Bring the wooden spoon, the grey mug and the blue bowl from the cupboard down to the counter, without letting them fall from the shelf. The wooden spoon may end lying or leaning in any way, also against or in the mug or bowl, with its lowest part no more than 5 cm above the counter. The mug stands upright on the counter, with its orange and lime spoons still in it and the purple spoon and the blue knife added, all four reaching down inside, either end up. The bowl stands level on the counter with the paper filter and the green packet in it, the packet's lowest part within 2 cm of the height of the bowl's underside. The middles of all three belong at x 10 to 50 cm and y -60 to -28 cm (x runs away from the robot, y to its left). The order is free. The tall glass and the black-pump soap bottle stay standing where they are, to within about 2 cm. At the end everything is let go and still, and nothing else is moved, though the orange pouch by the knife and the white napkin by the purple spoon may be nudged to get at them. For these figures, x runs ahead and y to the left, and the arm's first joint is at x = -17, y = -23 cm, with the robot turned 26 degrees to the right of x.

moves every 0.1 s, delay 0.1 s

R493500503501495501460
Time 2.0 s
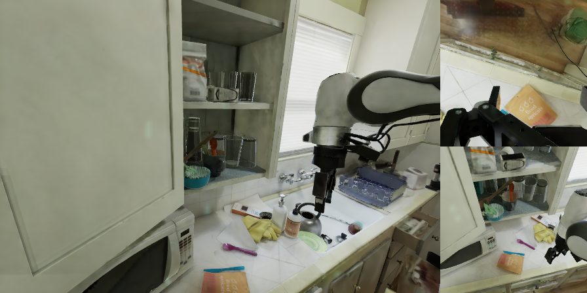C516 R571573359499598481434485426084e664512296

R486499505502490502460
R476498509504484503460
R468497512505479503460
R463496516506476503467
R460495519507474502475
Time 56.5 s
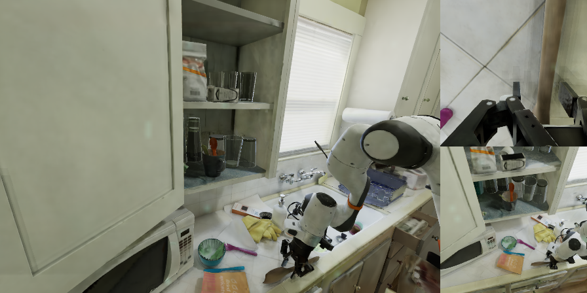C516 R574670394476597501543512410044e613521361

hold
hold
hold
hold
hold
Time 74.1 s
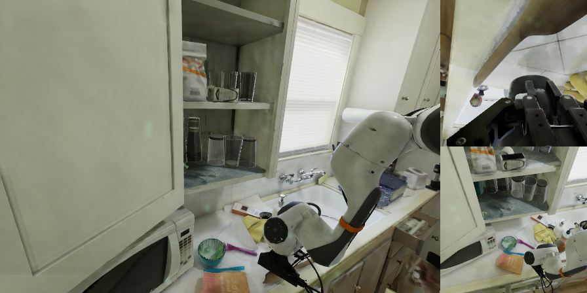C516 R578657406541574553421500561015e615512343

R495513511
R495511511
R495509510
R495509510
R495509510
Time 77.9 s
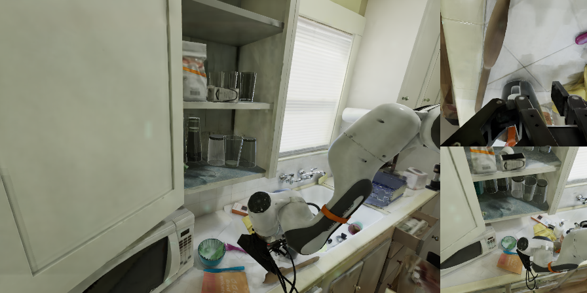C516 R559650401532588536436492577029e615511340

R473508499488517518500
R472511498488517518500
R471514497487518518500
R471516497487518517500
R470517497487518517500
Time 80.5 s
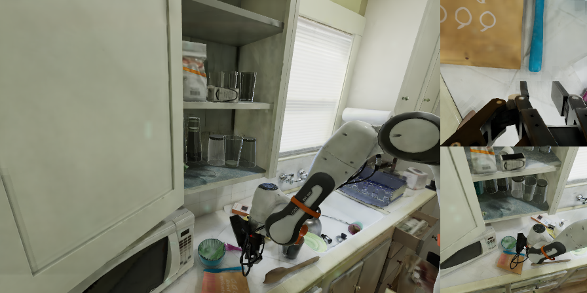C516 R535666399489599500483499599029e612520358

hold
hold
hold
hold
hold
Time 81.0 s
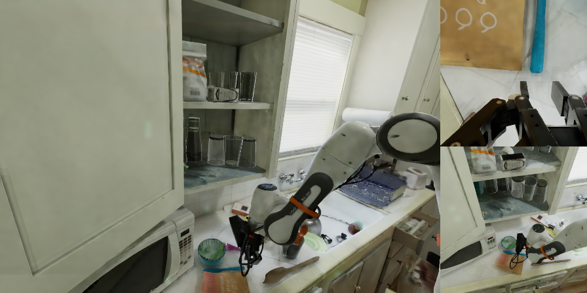C516 R535667399489599499484500599029e612520359

hold
R500502500
R499505500500501500500
R499506500
R498509500
R498510501
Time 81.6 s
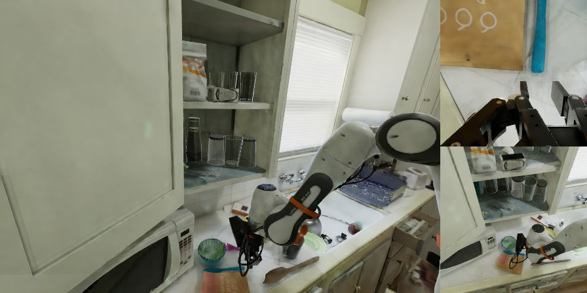C516 R535668399490599498485500599029e611521359

R498510502
R497510503
R497510503
R497509503
R497509503
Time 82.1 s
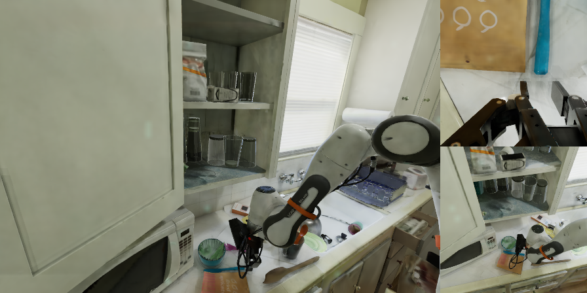C516 R536670398491600497486502599029e610522360

R497508504
R497508504
R497507504
R497507504
R496507503
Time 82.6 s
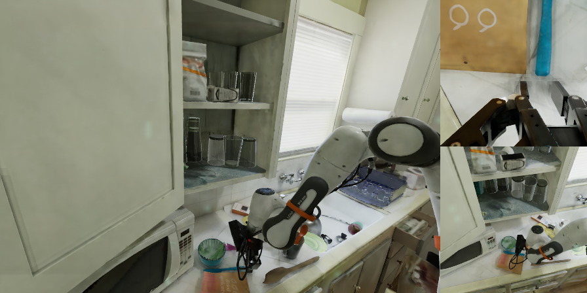C516 R536672398491600497486502599029e609523361

R496507503
R496506503
R497506503
R497506503
R497506503
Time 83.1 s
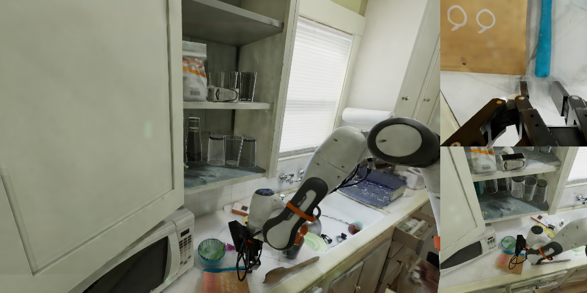C516 R535673399491600497486501599029e609523361

R498506502
R499506500
R500500500
hold
hold
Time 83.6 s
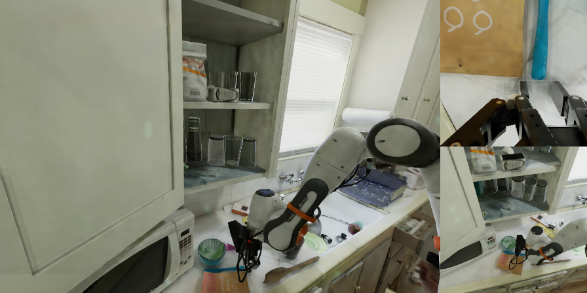C516 R535673399490599499485500599029e609524362

hold
R495499499
R490499498
R485499497
R483499496
R484499496
R500500500
R500500500
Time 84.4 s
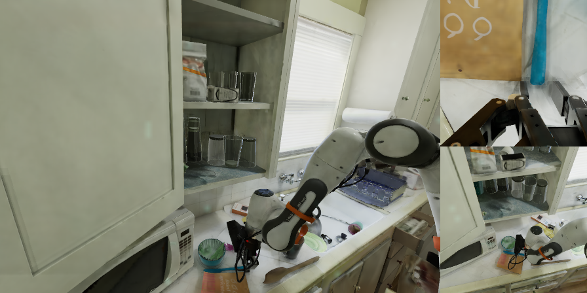C516 R533673399489599499485499599029e608524362

R503500500
R503500500
R502498501500500499471
R501496502499501499471
R499494501499501499475
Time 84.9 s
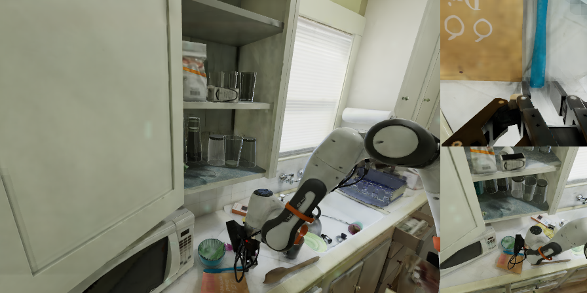C516 R532672399489599499485499599021e608524362

R500500500500500500500
R500500500500500500504
hold
hold
hold
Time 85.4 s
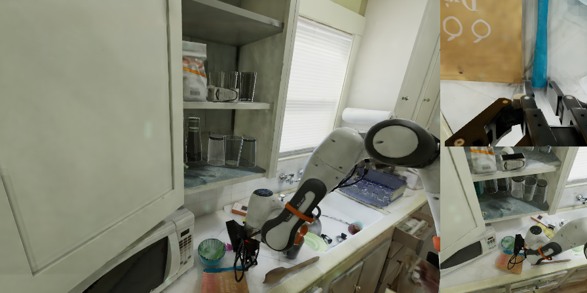C516 R532672400489599499485499599019e608524362

hold
R500498500500499499505
R500496500499499499505
R500495500
R500494500
R498494500
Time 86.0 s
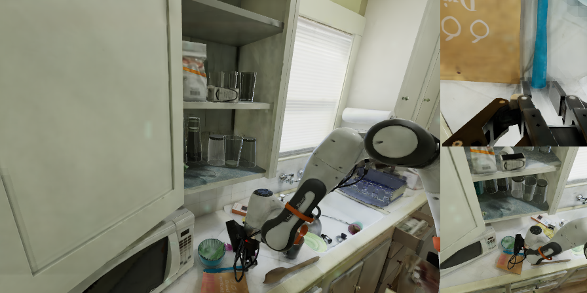C516 R532672400489599499485499599024e608524362

R496494499
R494494498
R492495497
R493495497
R492495497
R491495497
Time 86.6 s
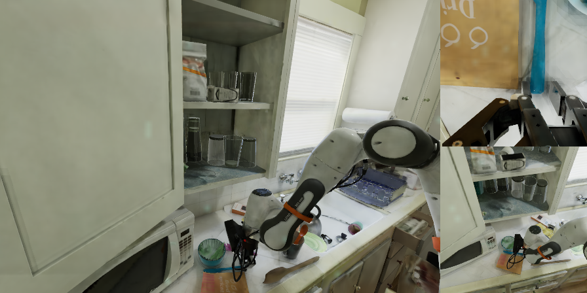C516 R530672400488599499484499599024e607525363

R492495497
R492495496
R492495497
R494496497
R496496497
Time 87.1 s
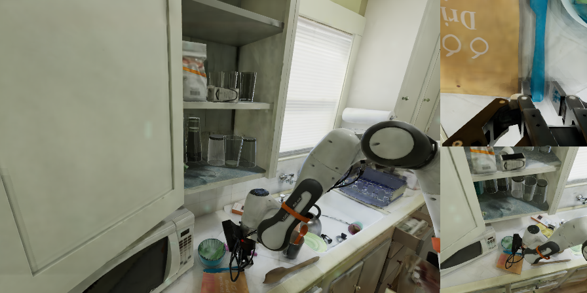C516 R527672399488599499484499599024e606526363

R498496498
R499496498
R499496498
R499496498
R499496498
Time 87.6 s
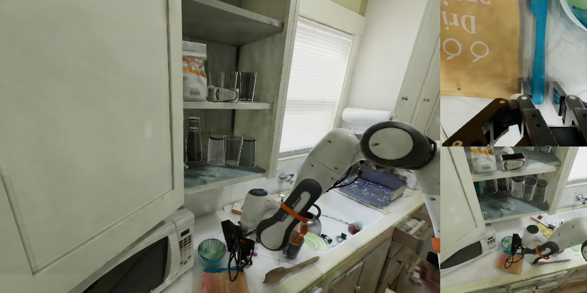C516 R527672399489599498484500599024e606526363

R499496499
R500497499
R501497500
R501497500
R501498500
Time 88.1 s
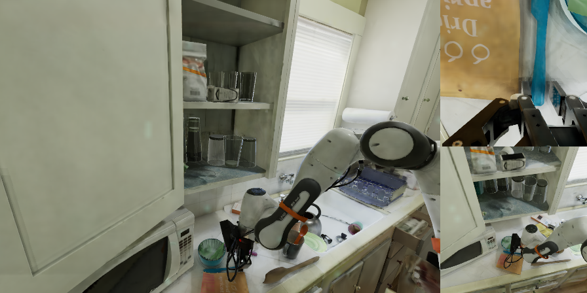C516 R526672399490599498484500599024e606526363

R501498500
R501498500
R501498500
R501498500
R502498500
R502498499
R502499499
R502500499
R502500499
R502500499
R502500499
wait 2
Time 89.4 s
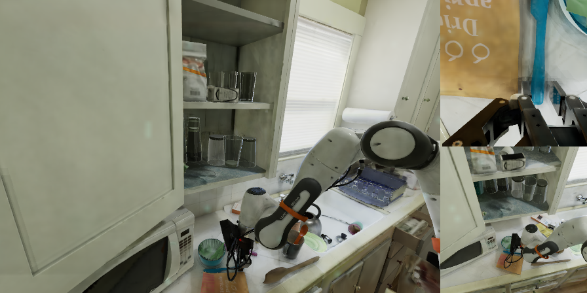C516 R526671399490599498484500599024e606525362

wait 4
R499501499
R499503499
R499503499
R499504500
R498504500
R498504500
R498503501500500501476
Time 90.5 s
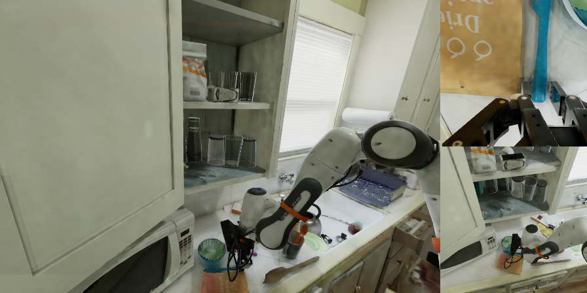C516 R527672398490600498484500599024e606525362

R498503501500500501476
R498503501500500501480
R498504501500500501488
R498505500
R497505501
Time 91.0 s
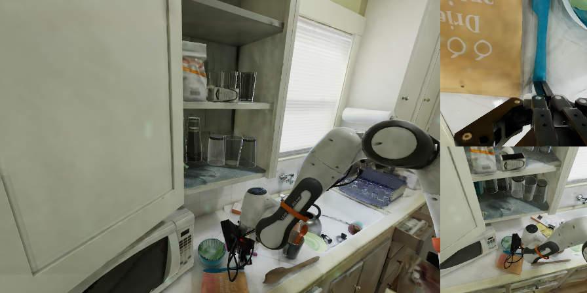C516 R527671398490600498484500599000e606525362

R498505501
R498504501
R498504501
R499504500
R499504500
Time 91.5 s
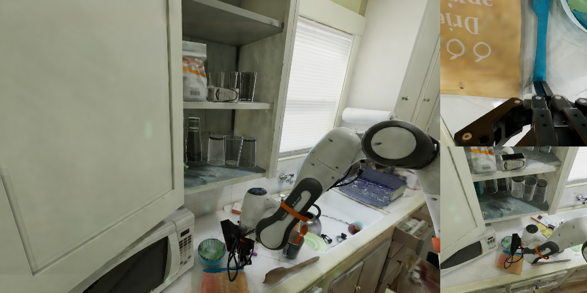C516 R527671399490599498484500599000e606525362

R499504500
R499504500
R500504500
R500504500
R500504500
R500504500
R500504500
R500504500
R500504500
R500500500
R500495500
R500494500
R500493500
R500493500
R500493500
R500493500500499499525
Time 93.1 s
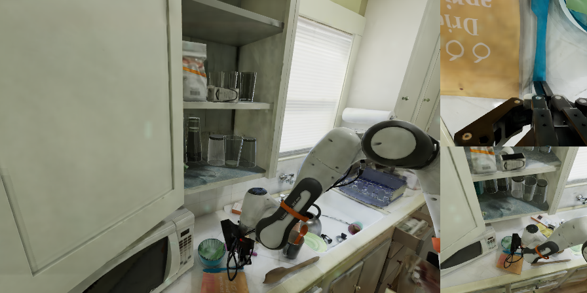C516 R527671399489599498485500599000e606525362

R500493500500499499525
R500494499500499499522
R501494500500499499513
R502495500500499499505
R502495501
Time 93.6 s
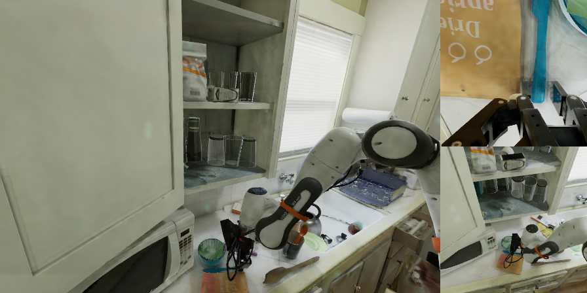C516 R526671398489599498484500599026e606525362

R502496501
R501497501
hold
hold
hold
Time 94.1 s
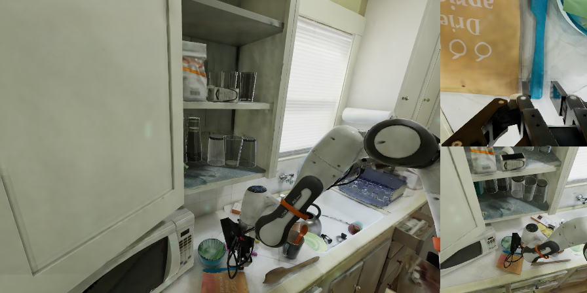C516 R527669399490599498484500599025e607524361

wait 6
R498502499
R496503499
R496505499
R496506499
R496508499
R496509499
R496510499
R496511500
R495511501
R495510501
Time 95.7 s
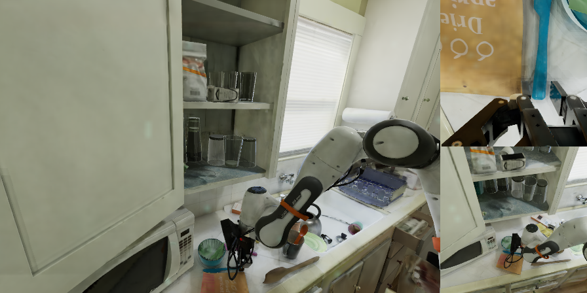C516 R527671398490599497484501599025e607525362

R495510502
R494510503
R494509504
R493509504
R493508504
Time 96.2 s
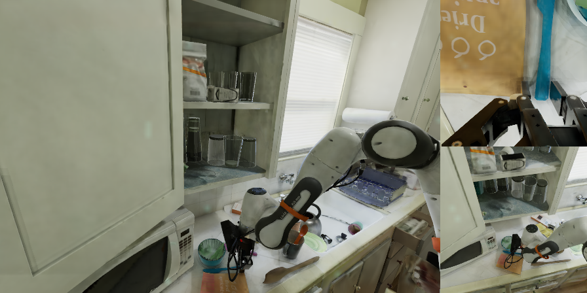C516 R527672397491600497484502599025e606525362

R493508504
R493508504
R493508504
R494507503
R496506501
R498505500
R500500500
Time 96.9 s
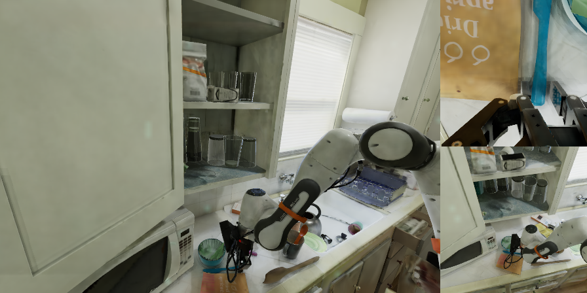C516 R526673398490599498483500599025e605526363

hold
hold
hold
R500500500500500500474
R500500500500501500474
R501500499500501500478
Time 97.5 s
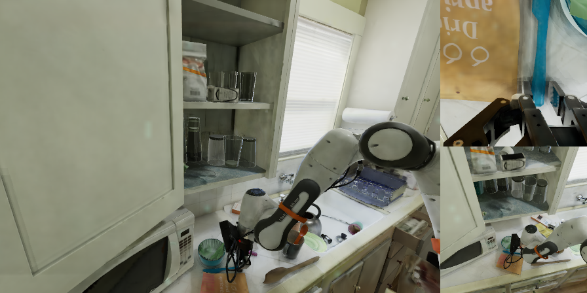C516 R526672399490599498483500599019e605526363

R501500499500501500484
R501500499500500500484
R501500499500500500484
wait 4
R501490497
R501479495501499500490
R501466490502497500490
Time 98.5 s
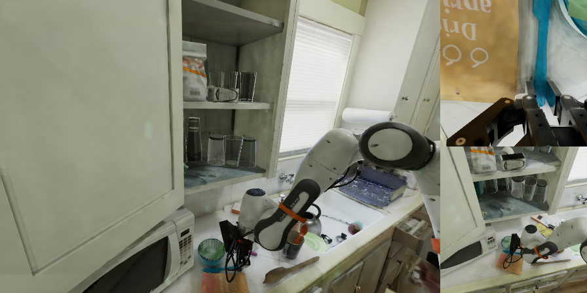C516 R525672399489599498484500599016e605526362

R502454487503496500490
R507439482505495499490
R513430478506494497490
R519421475508493495490
R523416474510492494490
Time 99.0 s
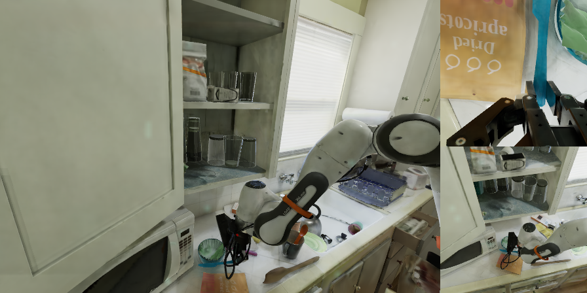C516 R521659395487599502479495598016e609520355

R525436479508494494490
R531436482510494492490
R537436485511493489490
R543435491513492485490
R548433495514491482490
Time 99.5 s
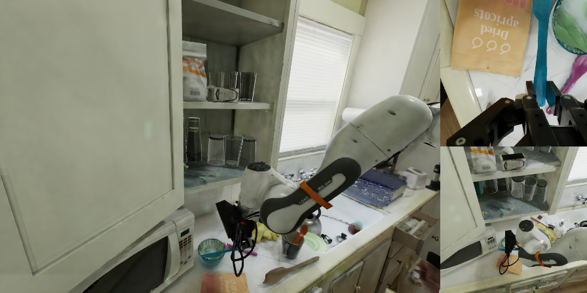C516 R524636390494599513471486595016e616509335

R553441501515492479490
R556449507515492476490
R556458512514493475490
R553464515513494475490
R539473511509496482490
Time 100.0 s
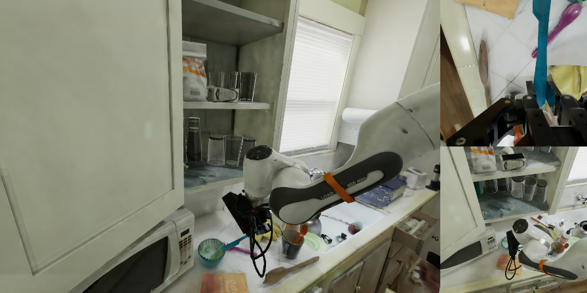C516 R540619392517594530458479588016e623506319

R538475512509497482490
R540474515509497479490
R545471518511497476490e503500494
R546469519511497475490
R545470519511498475490
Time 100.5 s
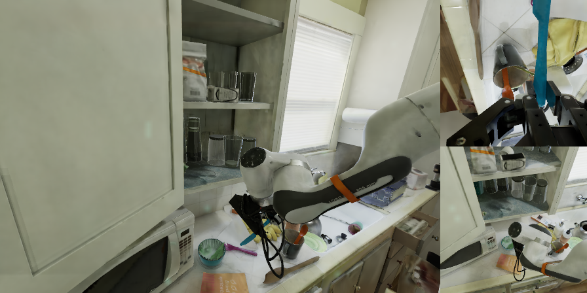C516 R553611399537582543448479583016e623505317

R543472517511498475490
R542473517511498475490
R540475516510499475490
R539477515510499475490
R539478516510500474490
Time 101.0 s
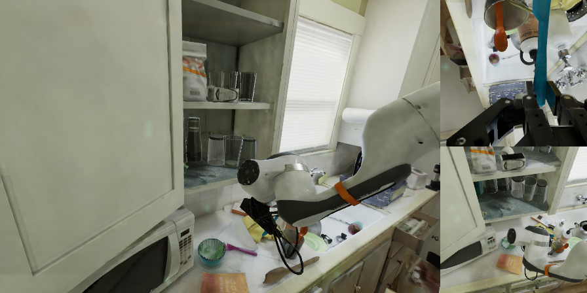C516 R568602408557560556440483578016e622506318

R539480516510500475490
R537484514509500476490
R530489509506500482490
R527492506505500484490
R525493504504501485490
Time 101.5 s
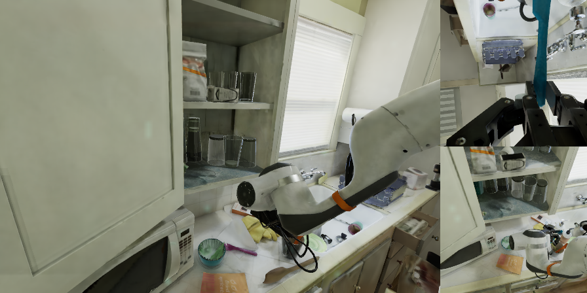C516 R578597416568536564435490575016e620506324

R525493503504501486490
R522495502503501487490
R520496501502501489490
R518496500502501490490
R518496499502501491490
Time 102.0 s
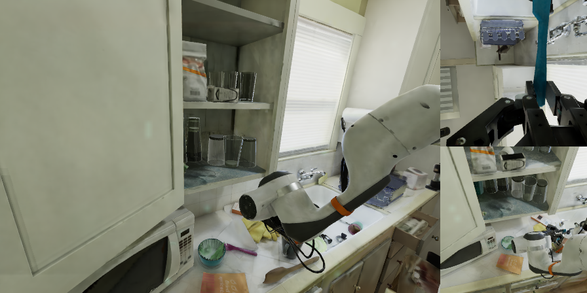C516 R584597419571524566433495574016e618507328

R518497499502501491490
R518497499502501491490
R516496498501501492490
R513495497501502494490
R511494496500502495490
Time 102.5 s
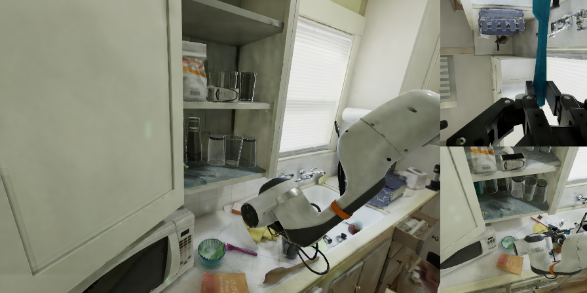C516 R586598420572518567432497574016e617508331

R510493495500502496490
R509493495500502496490
R509493495500502496490
R508494496500501497490
R506496497
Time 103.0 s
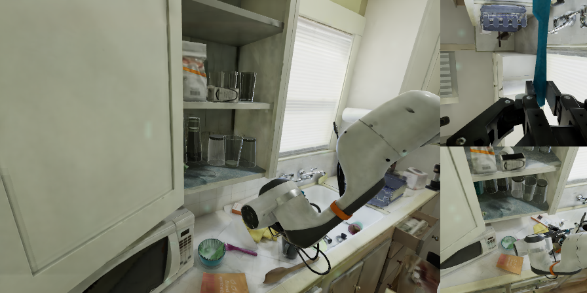C516 R588597420573516566433498574015e617508331

R504497498
R503497498
R502497498
R501497499
R501497499
